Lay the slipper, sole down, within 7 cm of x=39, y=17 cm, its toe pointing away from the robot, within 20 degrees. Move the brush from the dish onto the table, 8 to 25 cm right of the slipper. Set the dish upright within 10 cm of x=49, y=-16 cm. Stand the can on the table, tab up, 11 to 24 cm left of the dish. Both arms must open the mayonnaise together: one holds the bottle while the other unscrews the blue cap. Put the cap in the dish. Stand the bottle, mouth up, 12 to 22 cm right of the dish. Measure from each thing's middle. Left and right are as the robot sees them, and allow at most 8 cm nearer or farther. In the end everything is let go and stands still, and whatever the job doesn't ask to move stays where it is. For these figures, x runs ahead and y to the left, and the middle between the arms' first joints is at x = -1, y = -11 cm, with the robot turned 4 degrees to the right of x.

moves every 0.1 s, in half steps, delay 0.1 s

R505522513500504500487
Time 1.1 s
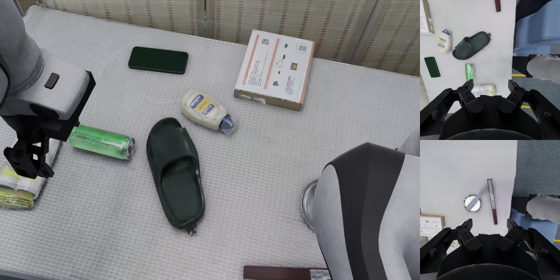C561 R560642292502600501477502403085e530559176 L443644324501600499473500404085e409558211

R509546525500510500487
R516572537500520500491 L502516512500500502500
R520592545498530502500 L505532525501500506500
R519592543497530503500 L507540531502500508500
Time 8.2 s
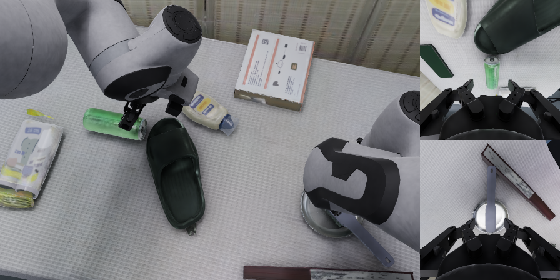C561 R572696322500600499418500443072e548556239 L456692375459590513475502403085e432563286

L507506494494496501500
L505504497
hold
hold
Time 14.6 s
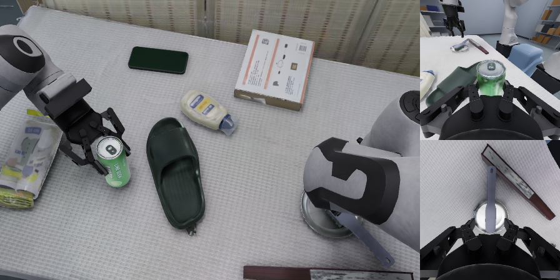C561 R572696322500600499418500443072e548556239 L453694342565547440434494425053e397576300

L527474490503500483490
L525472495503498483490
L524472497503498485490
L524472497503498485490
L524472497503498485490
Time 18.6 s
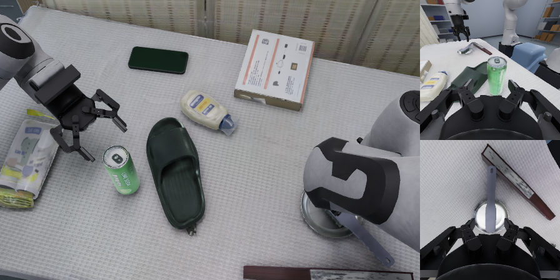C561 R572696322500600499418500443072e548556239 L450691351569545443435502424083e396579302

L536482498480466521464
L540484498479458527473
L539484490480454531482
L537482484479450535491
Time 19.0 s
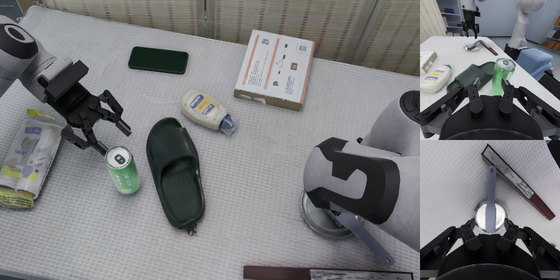C561 R572696322500600499418500443072e548556239 L454691353572546448447490416049e397577301

L537482480479450537500
L536482476479450537500
L533484475479450537500
L531486473479448537500
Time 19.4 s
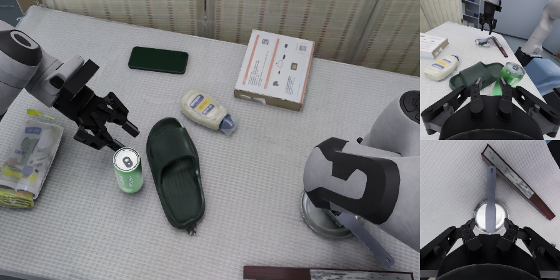C561 R572696322500600499418500443072e548556239 L459691354575553460469475408045e402571296

L529488471479448537500
L529488471479448537500
L529488471479448537500
L529488471479448535500
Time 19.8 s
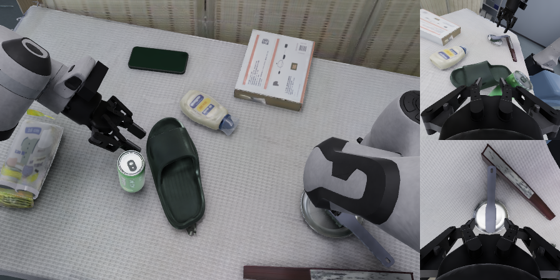C561 R572696322500600499418500443072e548556239 L464691353574562472495464407045e408565290

L529490471479448535500
L527490472481448535500
L525492472481448535500
L525492472481448535500
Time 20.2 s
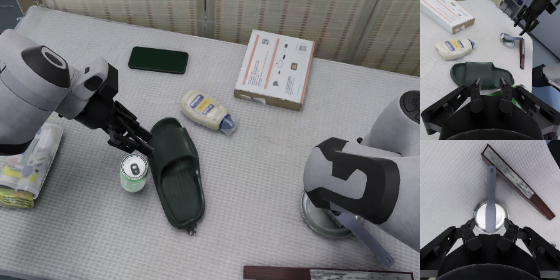C561 R572696322500600499418500443072e548556239 L470692352568571482521457412045e415561283

L523492473481448535500
L521492475481448535500
L521492475481446535500
L520494477481446535500
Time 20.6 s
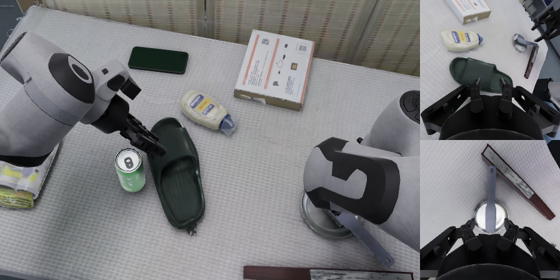C561 R572696322500600499418500443072e548556239 L475692351559580489547455424045e421558278

L517494476481448535500
L515496476481448535500
L513498477481448537500
L511498477483448536500
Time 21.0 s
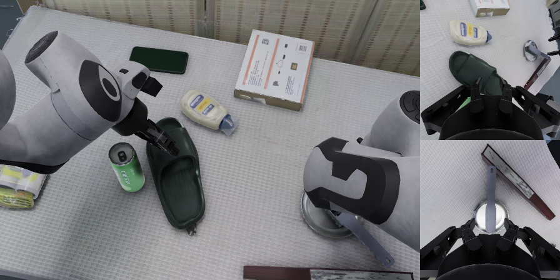C561 R572696322500600499418500443072e548556239 L480692350549587494569457442045e425557275

L511498477483450536500
L512498479483448534500
L512498481483448534500
L511496485485448534500
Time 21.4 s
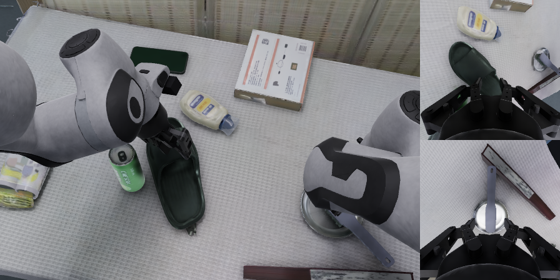C561 R572696322500600499418500443072e548556239 L485693348534594495586466463045e428556274

L514496491485448534500
L517496492484446532500
L518500490482446532500
L518502490480446533500
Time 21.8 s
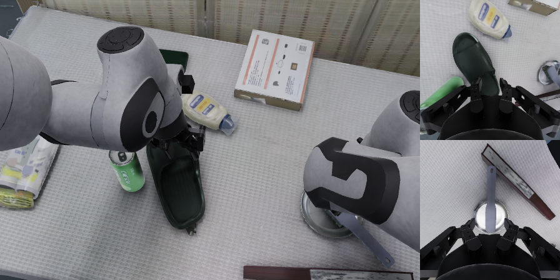C561 R572696322500600499418500443072e548556239 L488692347520598495597479486045e430557274

L511504494485460524500
L509504496486466521500
L507504496488468519500
L505504497488468519500
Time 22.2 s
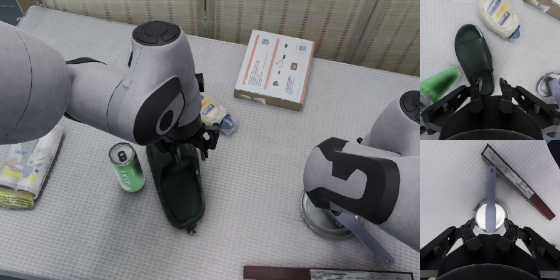C561 R572696322500600499418500443072e548556239 L492693346510599491599490504045e432558276

L509502496491474516500
L511502496493480514500
L511502494494484511500
L505500495496486509500
